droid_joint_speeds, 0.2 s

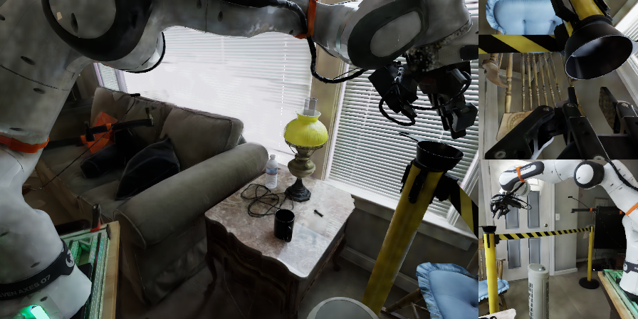R joints 0 38 -22 -68 20 138 11, 844 -212 571, 56 -13 -82, 51 83 23, 30. Camera 263 -466 733, 34 83 -45, 92 -39 -1

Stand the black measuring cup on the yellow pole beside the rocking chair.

[-0.01, -0.01, 0.01, 0.00, -0.01, -0.01, -0.01, 0.66]
